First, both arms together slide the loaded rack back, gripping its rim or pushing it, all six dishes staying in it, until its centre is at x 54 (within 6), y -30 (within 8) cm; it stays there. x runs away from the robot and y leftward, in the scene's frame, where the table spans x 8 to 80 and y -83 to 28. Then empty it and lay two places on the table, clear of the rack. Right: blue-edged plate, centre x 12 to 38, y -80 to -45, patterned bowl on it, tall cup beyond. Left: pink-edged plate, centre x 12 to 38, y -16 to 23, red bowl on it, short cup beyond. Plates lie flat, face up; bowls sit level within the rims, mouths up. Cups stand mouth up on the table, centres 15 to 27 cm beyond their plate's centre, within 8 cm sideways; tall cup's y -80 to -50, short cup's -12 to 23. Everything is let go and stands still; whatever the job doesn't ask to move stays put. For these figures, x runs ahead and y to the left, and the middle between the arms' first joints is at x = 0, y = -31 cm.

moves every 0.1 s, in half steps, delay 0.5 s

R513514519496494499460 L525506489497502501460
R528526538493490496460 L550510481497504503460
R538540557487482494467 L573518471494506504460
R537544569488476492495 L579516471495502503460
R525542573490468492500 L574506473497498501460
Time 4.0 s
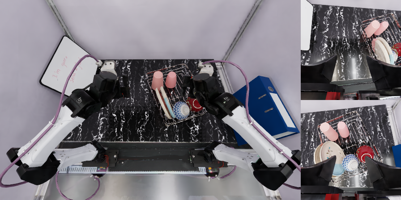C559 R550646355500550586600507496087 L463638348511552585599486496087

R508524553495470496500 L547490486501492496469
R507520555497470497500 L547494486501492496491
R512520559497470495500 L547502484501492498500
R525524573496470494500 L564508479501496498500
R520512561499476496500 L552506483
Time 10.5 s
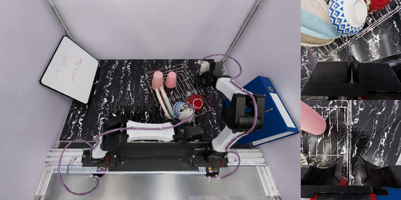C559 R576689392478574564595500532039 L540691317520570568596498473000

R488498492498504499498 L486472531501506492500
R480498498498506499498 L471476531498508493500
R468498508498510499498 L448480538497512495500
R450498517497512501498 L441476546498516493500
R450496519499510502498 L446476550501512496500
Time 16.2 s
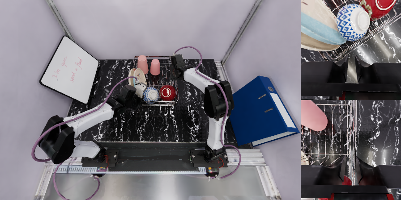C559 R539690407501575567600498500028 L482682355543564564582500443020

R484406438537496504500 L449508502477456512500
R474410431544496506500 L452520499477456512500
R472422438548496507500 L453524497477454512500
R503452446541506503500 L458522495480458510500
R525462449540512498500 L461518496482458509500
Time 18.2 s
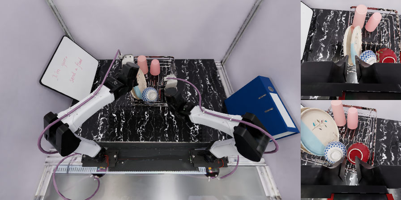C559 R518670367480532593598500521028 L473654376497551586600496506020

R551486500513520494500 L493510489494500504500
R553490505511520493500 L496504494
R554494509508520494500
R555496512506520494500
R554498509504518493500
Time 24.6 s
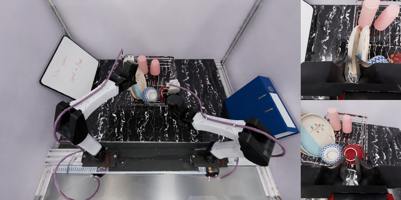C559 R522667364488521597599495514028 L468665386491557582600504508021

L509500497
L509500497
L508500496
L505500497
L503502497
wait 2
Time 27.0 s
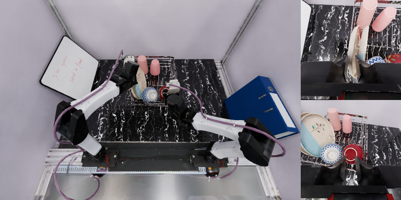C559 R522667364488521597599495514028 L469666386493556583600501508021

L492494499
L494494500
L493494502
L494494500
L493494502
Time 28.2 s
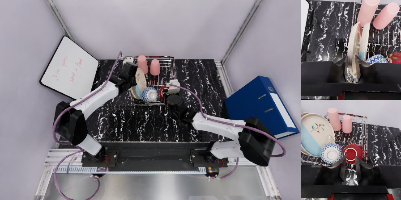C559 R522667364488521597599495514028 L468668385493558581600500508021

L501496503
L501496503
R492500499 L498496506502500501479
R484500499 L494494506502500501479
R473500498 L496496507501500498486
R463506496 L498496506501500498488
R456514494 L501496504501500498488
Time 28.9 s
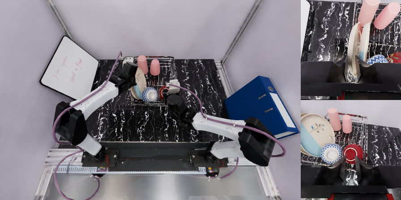C559 R522667364488521597599495514028 L468668385493558581600501508021

R451518490 L499496504501500498488
R454518492 L494484504
R457518490 L492472506
R457518490 L484444505
R455520490496500494500 L476416503
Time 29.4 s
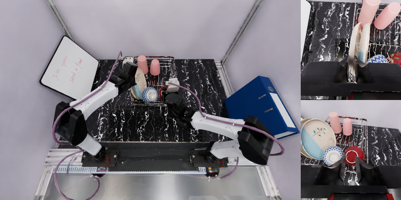C559 R520664365489519597599496512028 L467667385492558581600502508013

R459520489496500494500 L471390505
R464524488496500494500 L465372510511498499490
R472528489494500492500 L464370514515496499490
R472528489494500492500 L462366513518494497490
R470526490495500490500 L461366510516494497490
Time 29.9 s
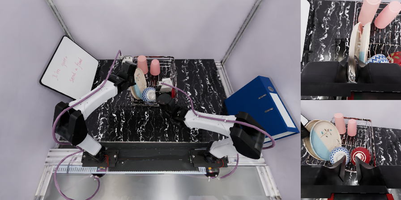C559 R511663365488518598599498513028 L466666384494561579600502507012

R470526488495500490500 L463372509516494497490
R468528488493500489500 L459372503516494497490
R471530486493500489500 L459378497514496496490
R473530487493498489500 L461388491512496495490
R473530487495498490500 L459392478511496493490
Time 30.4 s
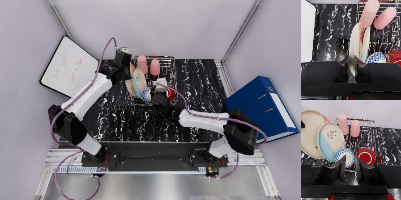C559 R506663364488518598599499512028 L463653384494563578600502506012

R473532487493498489500 L458400467511496491490
R471530486495498490500 L455406456510496489490
R477528486495498490500 L464418463511496491490
R479530487495498488500 L457426452516494484490
R477530488494500487500 L452434447518492478490
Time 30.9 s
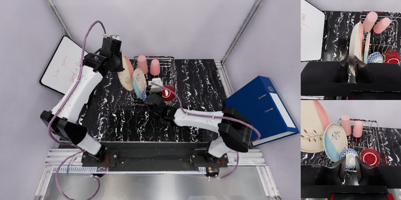C559 R500662364489518598599500511028 L456635382494561579600501507012

R472528489493500489500 L445444436517492472490
R477530486493498489500 L456458454514492477490
R480532485494498487500 L465482459513492473490
R480534485494498487500 L473506466510492470490
R473532487495498488500 L469526460508492463490
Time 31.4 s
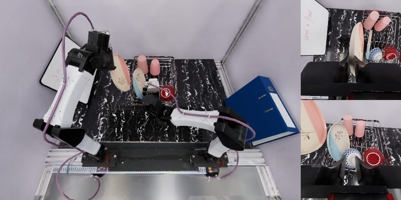C559 R496662364489518598599500511028 L449627374495564577600498508012

R477532486495498488500 L476506476512494468490
R479532487495498488500 L480494483521494467490
R479530487495500488500 L485496487524496464490
R473528487495500488500 L481514481522496459490
R477530486495498488500 L486506491519496466490
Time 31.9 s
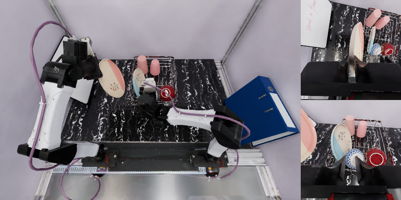C559 R492662364489518598599500511028 L437628358498566575598486515012

R478534484494498487500 L491504495521500467490
R480534485494498487500 L496508501523502468490
R473532485494498487500 L490524492521502463490
R477532486494498487500 L490514497520502471490
R480534485494498487500 L496514499522508471490
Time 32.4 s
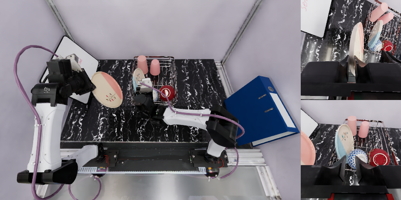C559 R487662364489517598599500511028 L428636347502567575592470524012

R479534487495500488500 L499520502522512471490
R475534486495500488500 L496536494521512467490
R478534484495498488500 L496524499519510475490
R480536485494498485500 L502526501519512475490
R481534488494498485500 L506530502521516473490
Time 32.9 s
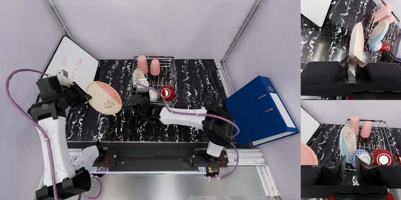C559 R484661363489518598599501511028 L423644340505565576585457531012

R476532490495498488500 L504546495521514467490
R479534487495498488500 L501536496517512472490
R481536488494498485500 L507534498519514473490
R478534489494498485500 L511534499523516469490
R475534492495500488500 L510552495521514463490
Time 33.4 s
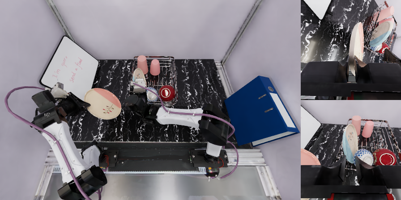C559 R480661363489518598599501511028 L419656335511562578577445534012

R480536489495498488500 L510542495517512466490
R485540493496498486500 L513540498519512466490
R489540496494498485500 L515538501523512468490
R487536500496498486500 L515542499524508464490
R487534500496498486500 L517532499522508465490
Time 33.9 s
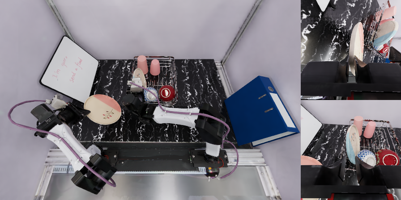C559 R477661364489518598599501511028 L414667331513561578570438536012

R493536502496498486500 L523522507524508470490
R495534503496498486500 L527510513525508475490
R497534503496498486500 L532506517526506473490
R495532503496498486500 L532502517524504472490
R495532503496496486500 L530496516523502469490
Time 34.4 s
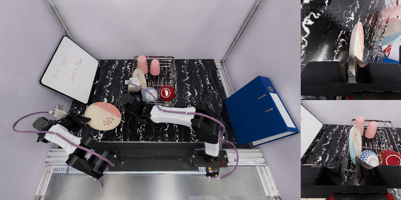C559 R474662365489518598599501511028 L411682327519561577563432539012

R497534503496496486500 L530492516523502469490
R499534504496496486500 L531492514521502469490
R499534504496496486500 L532494512520502471490
R496534505496496486500 L532498510517502472490
R497534503496496486500 L531496508515500473490
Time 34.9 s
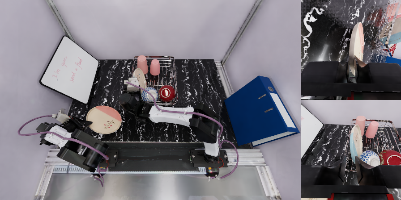C559 R473662365489518598599501511028 L410691326521560577564432536012

R495534503496496486500 L529492507514500475490
R496532501495496488500 L529490507512500477490
R496530501495496488500 L527488507512500477490
R496530501495496488500 L527488507512502477490
R496530501495496488500 L528488505510502476490
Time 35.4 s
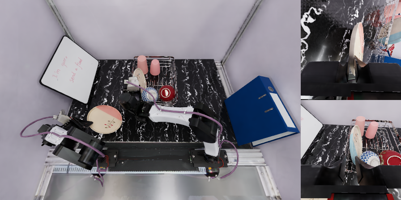C559 R473663366490518598599501510028 L410692327523556579562429533012

R498530499495496488500 L528488505509502478490
R499524497497496491500 L525484506511500480490
R503512499498498493500 L521482507511500485490
R503506499 L517480507511500487490
R504506499 L512480508510500489490
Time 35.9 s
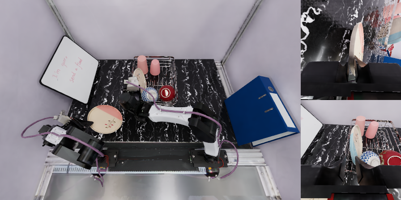C559 R473663367490518598599500510028 L410693327524555580561428532012

R504504499 L510482508508500490490
R503504499 L506486506506500494490
R503504499 L501492503
L499496502
hold
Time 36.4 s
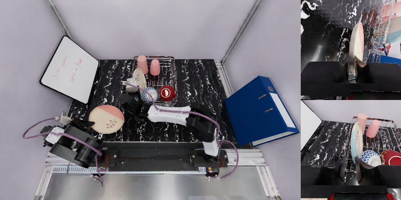C559 R473666367489520597599496512028 L412693327527553581557424531012

hold
hold
hold
hold
hold
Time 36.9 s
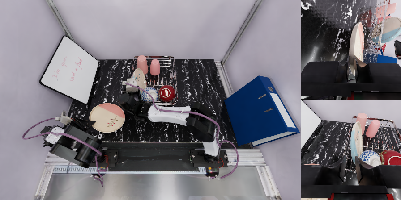C559 R473666367489520597599496512028 L413691328529549583555421528012

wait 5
R500500513 L496516501
R502502526 L497534501499504502490
R500504544 L498554499499506502490
R497504554 L503566499499508502490
R490500549 L508564496501508504490
R481488544503496505500 L507556498503508509490
